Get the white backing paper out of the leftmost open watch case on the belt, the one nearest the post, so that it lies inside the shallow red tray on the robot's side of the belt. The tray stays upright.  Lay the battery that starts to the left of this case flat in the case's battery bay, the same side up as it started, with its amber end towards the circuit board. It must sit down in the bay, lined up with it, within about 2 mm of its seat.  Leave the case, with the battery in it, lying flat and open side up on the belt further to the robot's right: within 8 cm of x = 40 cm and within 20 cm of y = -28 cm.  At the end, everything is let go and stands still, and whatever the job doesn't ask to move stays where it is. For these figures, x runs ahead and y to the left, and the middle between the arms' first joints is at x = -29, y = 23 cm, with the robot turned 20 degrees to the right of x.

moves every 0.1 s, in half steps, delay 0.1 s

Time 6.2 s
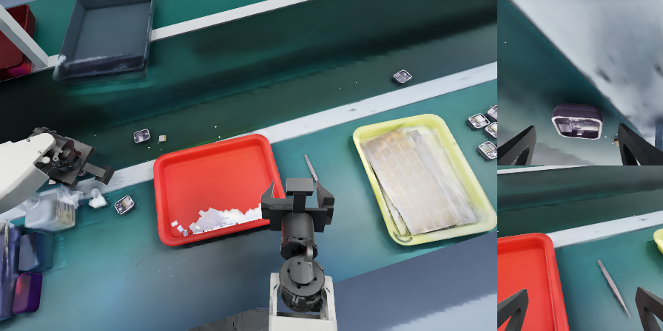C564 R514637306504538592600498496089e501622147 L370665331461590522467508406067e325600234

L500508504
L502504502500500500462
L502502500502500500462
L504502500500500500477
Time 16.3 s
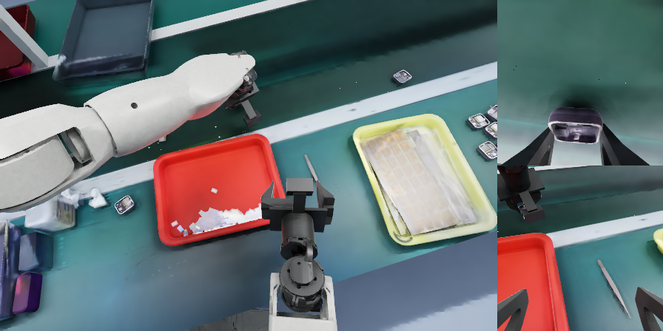C564 R514637306504538592600498496089e501622147 L477665385483590539413505452037e416583287

L500502500502500500515
L500502500500502500512
hold
hold
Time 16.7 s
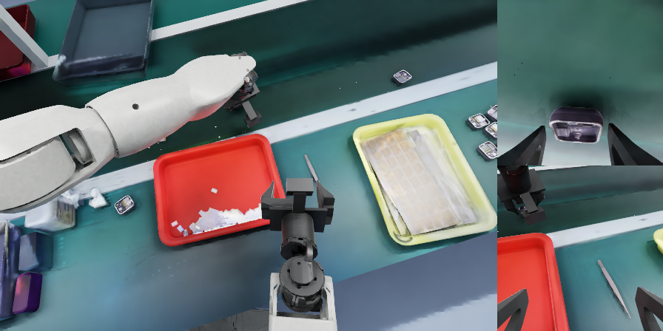C564 R514637306504538592600498496089e501622147 L477665385484590539412505452051e417583287

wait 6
L500494500
L500490500
L498478500
L492468499500496500500
L475450488494484494500
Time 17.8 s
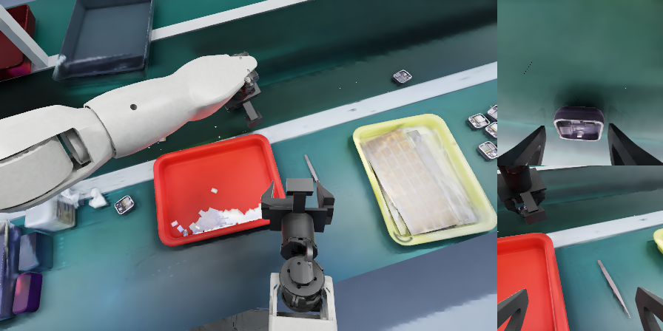C564 R514637306504538592600498496089e501622147 L478663384483590539412504453051e413583288

L458438477487474491500
L446440471483470487496
L438446470483470487500
L448462473487474489500
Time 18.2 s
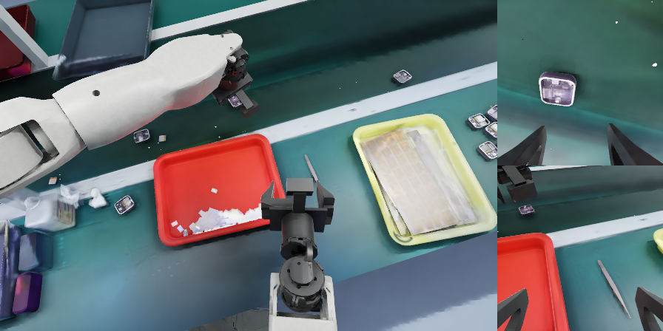C564 R514637306504538592600498496089e501622147 L472652378484595528421505438049e403582290

L460476474489480491500
L477488479494488494500
L491492483496494496500
L497494492
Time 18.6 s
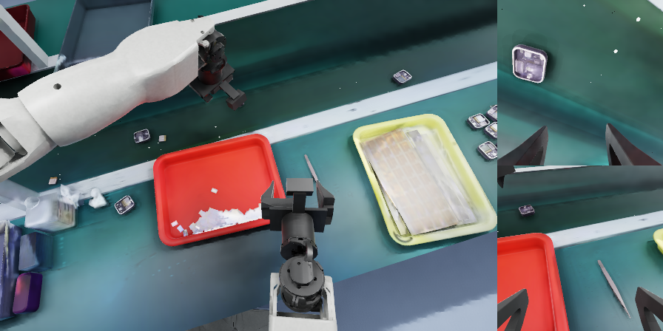C564 R514637306504538592600498496089e501622147 L464647375486597521430506429047e393583290

L498498496
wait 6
L502500498e500500500
L504500498e502504498
L506500496500500498500e502510494
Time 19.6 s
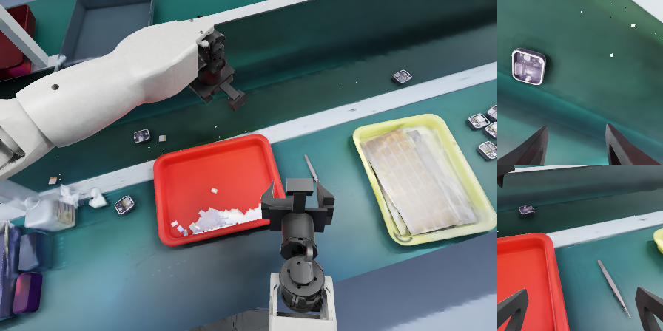C564 R514637306504538592600498496089e501622147 L464646374487597520431505428047e392583290

L509502491e501516490
L511502489500502496500e503520486
L513504485502502496500e503524484
L517504483502502494500e503528480
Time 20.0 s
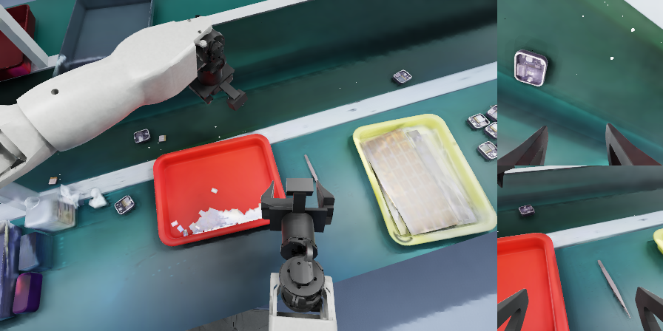C564 R514637306504538592600498496089e501622147 L465646373489597520432507427047e392586288

L515504483502502494500e505532478
L511504483e506534474
L509504483502502494500e508536471
L507502484501500492500e506540468
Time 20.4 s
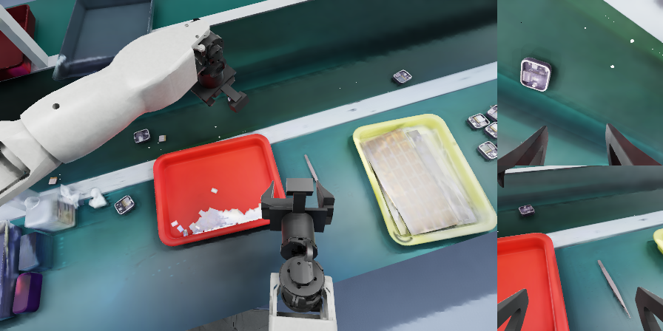C564 R514637306504538592600498496089e501622147 L467645371493597522432511428047e393592284

L499504484502498494500e506542464
L491506485502496496500e506542462
L487506485504496494500e505544458
L477508487504494494500e505546454
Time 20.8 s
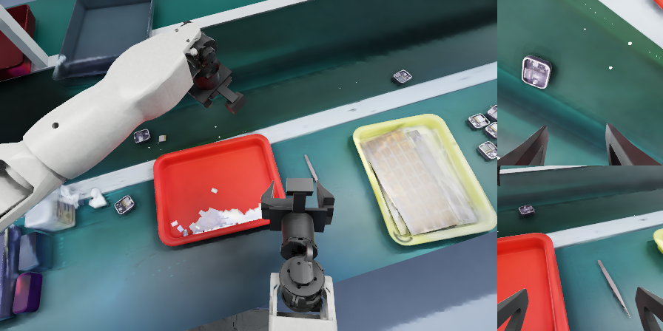C564 R514637306504538592600498496089e501622147 L465644370497597524434516426047e394599277

L465510488504492496500e505546452
L455514487502490498500e503544450
L447516485502488498500e503544448
L435518486502486500500e503542446
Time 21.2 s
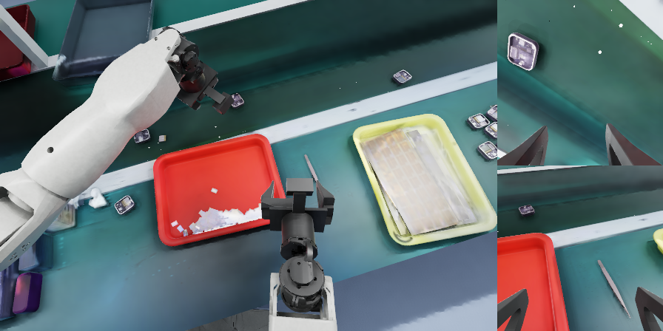C564 R514637306504538592600498496089e501622147 L457644369498596527440521423047e394608268

L423520485502484502500e502542442
L415526481500482504500e502540442
L406528476500480504500e500540440
L398530472500480506500e498538438
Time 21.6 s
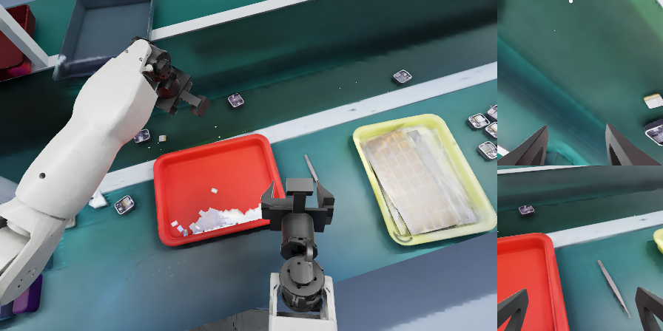C564 R514637306504538592600498496089e501622147 L437647367492595529452521415047e394616256

L390534465499480508500e498536436
L385536459497478508500e498534436
L383536453497478508500e498530436
L380536447497478510500e498528436
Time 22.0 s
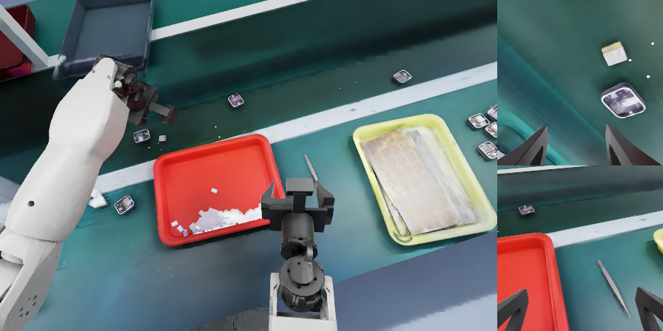C564 R514637306504538592600498496089e501622147 L415651362483595527464519409047e393622246

L380536442495478512500e498526438
L380536436495478514500e498524440
L386532433493478514500e498520442
L389528429493480512500e498518444
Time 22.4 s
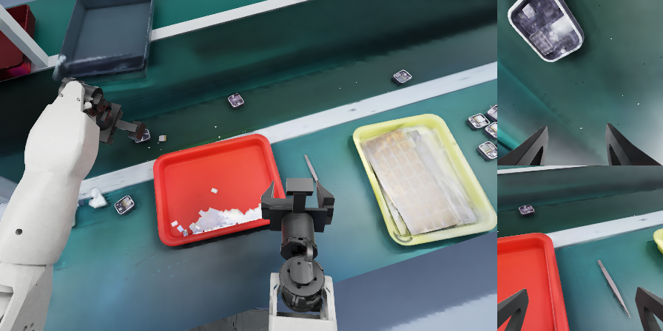C564 R514637306504538592600498496089e501622147 L389657352470593520478514403047e392626235

L395524429493482512500e499516448
L401522428493482512500e497514450
L413520431493484512500e497510454
L424514437493486512500e499508460
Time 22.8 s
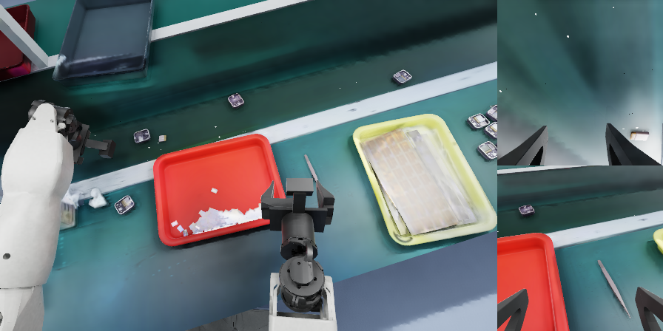C564 R514637306504538592600498496089e501622147 L367661338460591511491508401047e391629225

L432510442493488510500e500508466
L445510449495490508500e500506470
L457506459497492508500e500504476
L472504470496494506500e501502482
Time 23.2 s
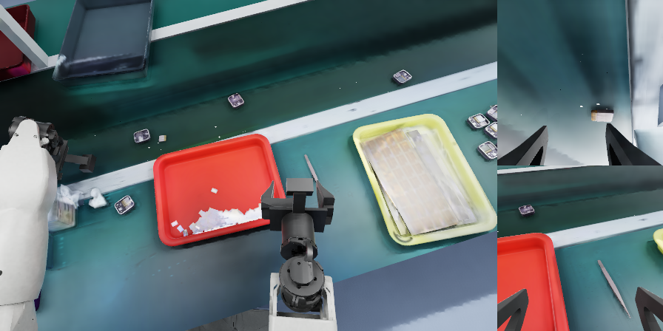C564 R514637306504538592600498496089e501622147 L352663326452588503500504400047e390631219

L485504483e501502492
L496502494e502500498
hold
hold
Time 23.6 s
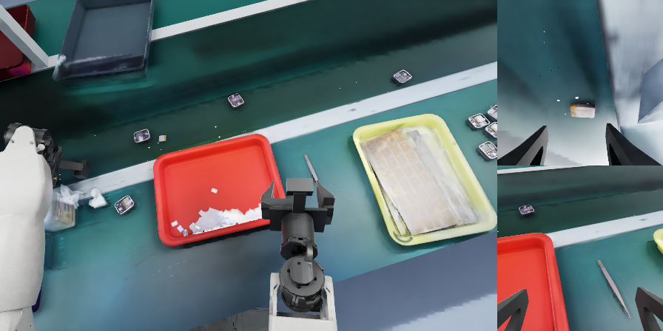C564 R514637306504538592600498496089e501622147 L350664324451587501502503400047e390631217

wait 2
L502502500498498500495
L500506498498498500495
L500512500496496500493
L500520498496496500500e527498510
L500522498e529498508
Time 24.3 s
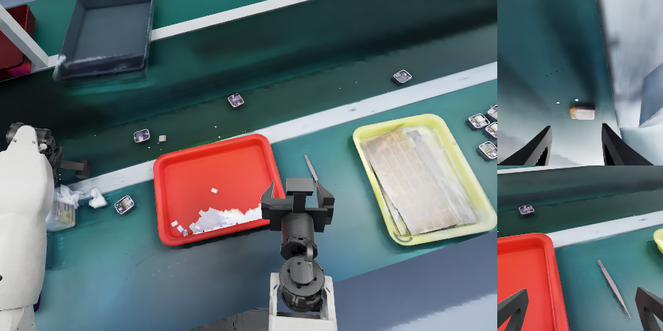C564 R514637306504538592600498496089e501622147 L349665324450587499504501400038e392631217

L508522499
L508516499
L500510500
L500508500498500500474
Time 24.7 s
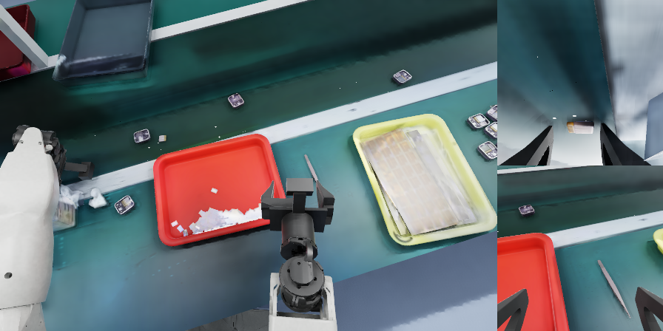C564 R514637306504538592600498496089e501622147 L350667324451587499504501400038e395631218

L500506500498500500474
L500508502500500500486
L500508502502500500493
L500508502502500498493
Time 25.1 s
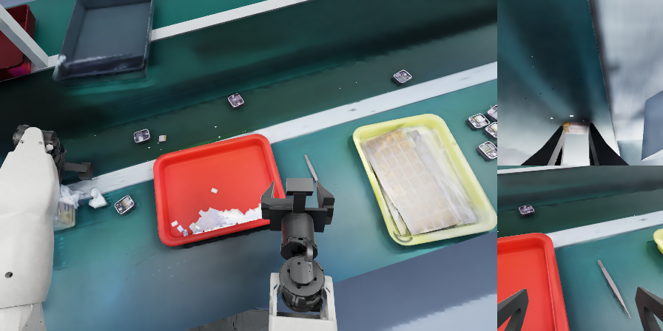C564 R514637306504538592600498496089e501622147 L350667323450587498504500400019e395631218

L500506502500500498493
L502498502
L502492502
L502476500
L502460500
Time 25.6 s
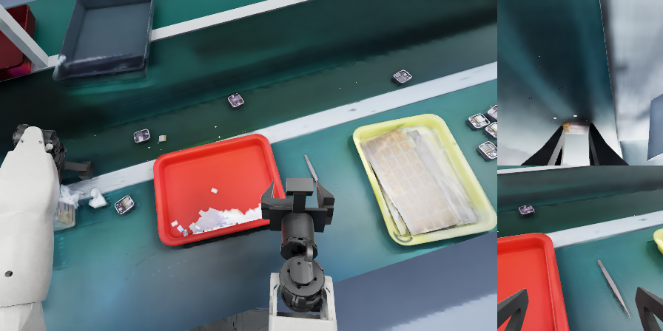C564 R514637306504538592600498496089e501622147 L350667324451587498504500400019e395631219

L498460498
L498468500
L498480498e512498503
L498488496e512500501
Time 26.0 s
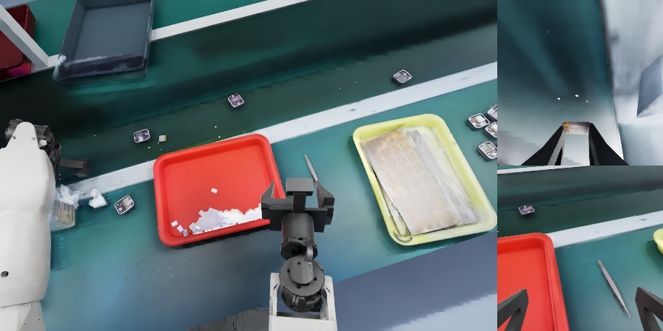C564 R514637306504538592600498496089e501622147 L350662324451587498503500400019e395631219

L500492496
L500492498
L500490498
L498492498
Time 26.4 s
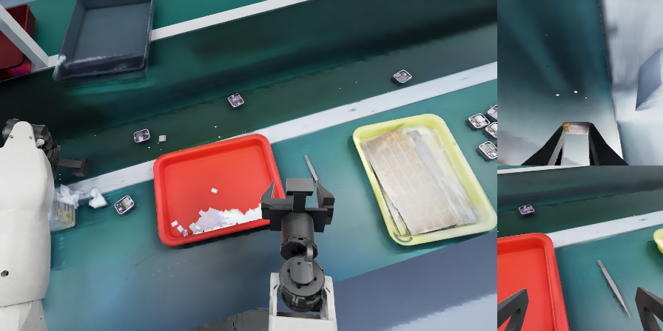C564 R514637306504538592600498496089e501622147 L350662324452587498504500400019e396631219

L500496498
hold
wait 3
L507498510500508502490
L513498521500516506490
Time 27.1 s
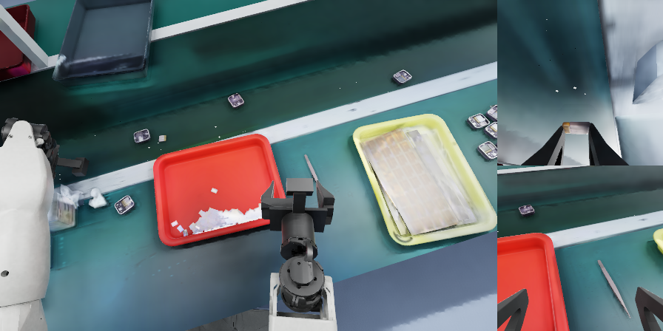C564 R514637306504538592600498496089e501622147 L350661323451587498504500400019e396631220

L531496550501534510490
L541496570501548514490
L548494587505560516490
L552492591507564518490
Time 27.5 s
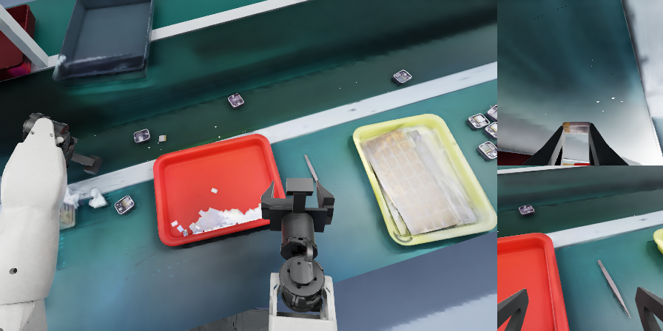C564 R514637306504538592600498496089e501622147 L359660335447584513476501403019e393630220

L553496583505566514490
L553498577501566508490
L554502565496566498490
L556502559492566493490
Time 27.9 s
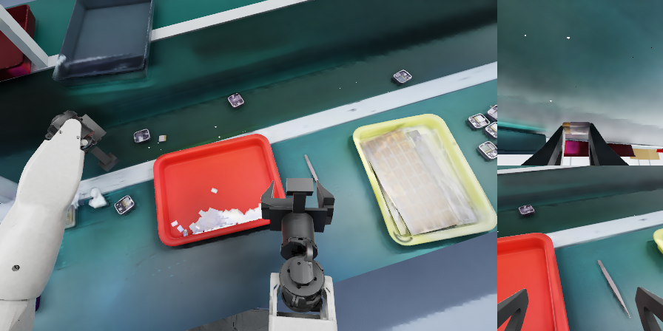C564 R514637306504538592600498496089e501622147 L375660353458580542429500430019e382629223

L555504551490566493490
L555506549488564495490e403468550
L543510539488552497490e403462554
L526512536490544499490e409458556
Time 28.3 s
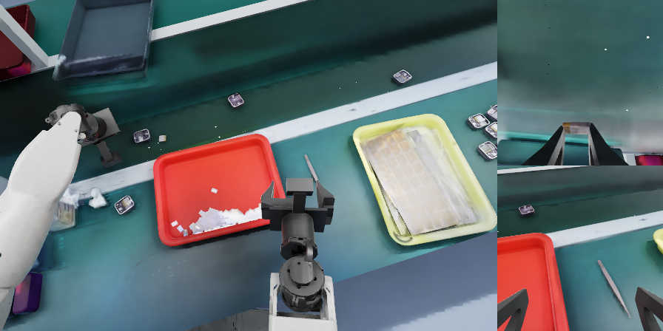C564 R514637306504538592600498496089e501622147 L388662360481585549407501462019e371626229

L498512528496524502490
L487514517498510502490
L492518505e461480517
L504522498e459478515
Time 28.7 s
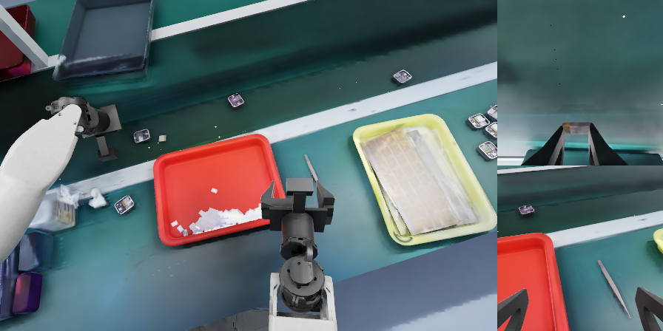C564 R514637306504538592600498496089e501622147 L390664365489587548402500478019e360620236

L494512500
L477498510502496502504
L490500503500498502514e478488507
L496504500500500500512e480490507
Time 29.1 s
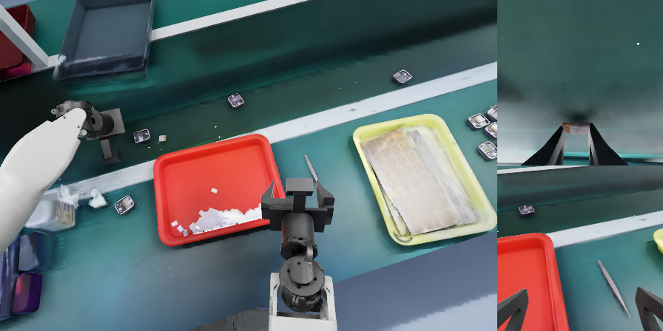C564 R514637306504538592600498496089e501622147 L391666364489587548402499478022e355618238

L498502500500500500509
L488496505
L498504498
L504506496
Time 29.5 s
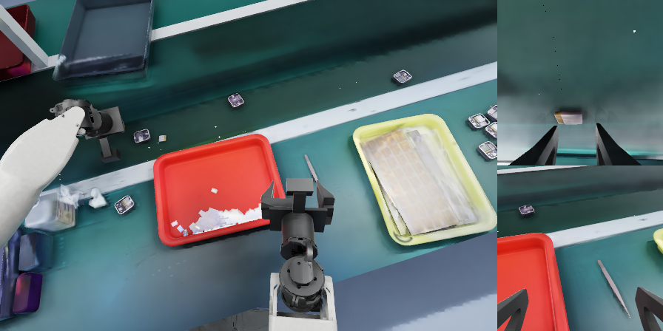C564 R514637306504538592600498496089e501622147 L390666365489587548402499478030e354617238

hold
hold
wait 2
L500496500
L500492500
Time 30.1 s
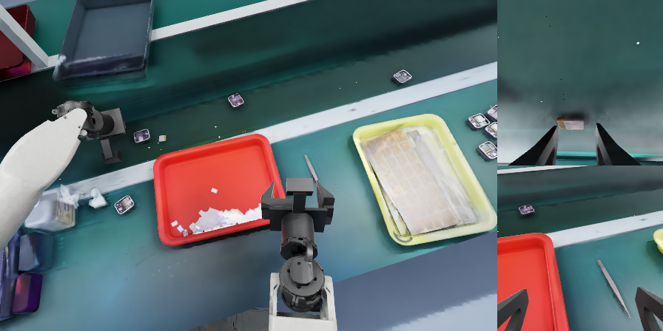C564 R514637306504538592600498496089e501622147 L390667365489587548402499478030e354617238

L498480498502494494500e478488503
L496468496503490490500e474488500
L484460497509472479511
L480460495514456467511
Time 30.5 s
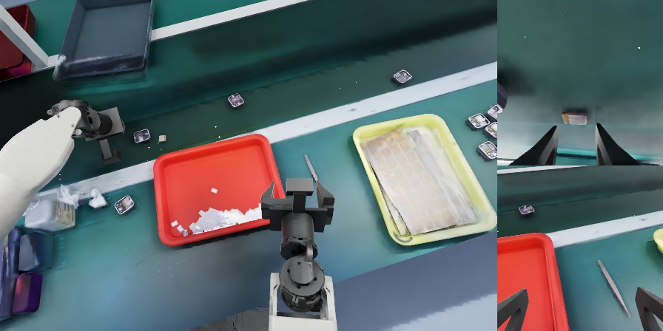C564 R514637306504538592600498496089e501622147 L390663364491587548404506472033e352617237

L495480486515446451510
L515502479514444443505
L521514483512444437500
L521512489512446435500
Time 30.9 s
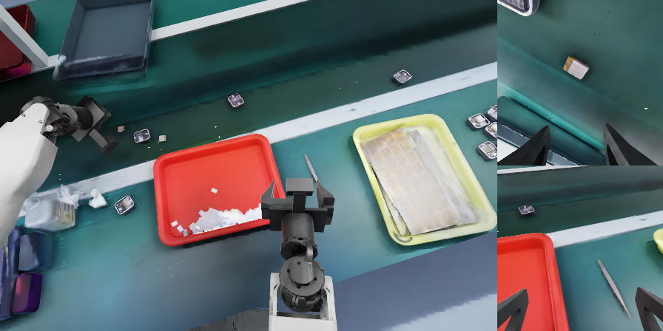C564 R514637306504538592600498496089e501622147 L385656364499582557430540441044e358622229

L520508493510448435500
L518506493506450433500
L520506495502458440500
L520504497501466446500
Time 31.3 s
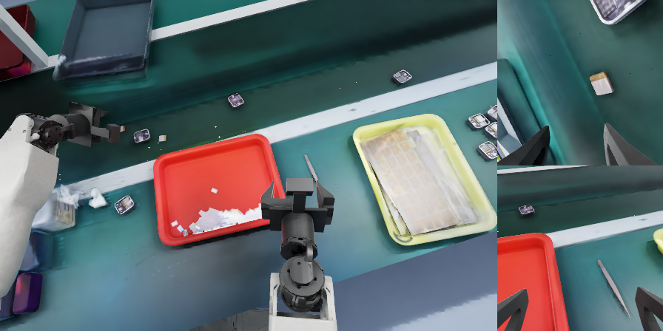C564 R514637306504538592600498496089e501622147 L386657364512575564480566427044e373628221

L518502497499476458500
L514502497498480468500
L510502499499488478500
L506502500499492486500
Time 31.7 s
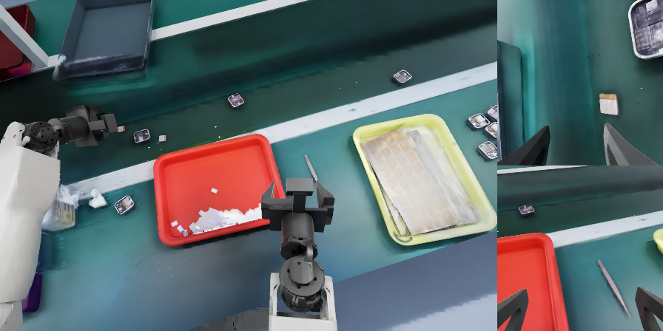C564 R514637306504538592600498496089e501622147 L388656364522571567512567426044e383630219

L504502500500496494500
hold
hold
hold
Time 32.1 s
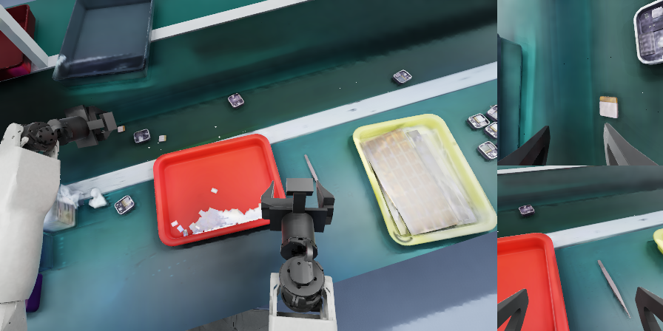C564 R514637306504538592600498496089e501622147 L388656364523570568516566426044e385630219

L502498502502498496500e502500500
L508492507505496492500e502500500
L515482517509492483500e504500500
L524472525512486475500e506500502
L526464532516480469500e508500501
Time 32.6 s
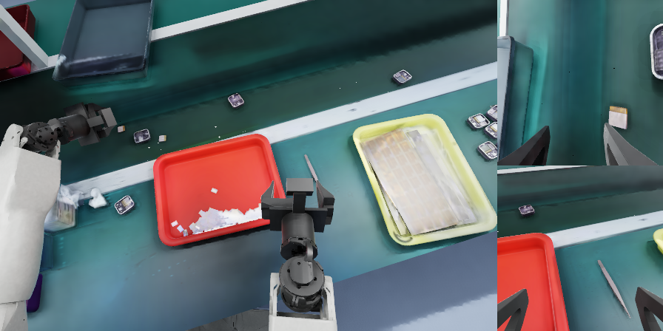C564 R514637306504538592600498496089e501622147 L391653367526563573528568432044e386630219

L524458535520476465500e508500499
L520456535520472461500e510500499
L510458533517468459500e510500501
L500464532513462457500e512500501
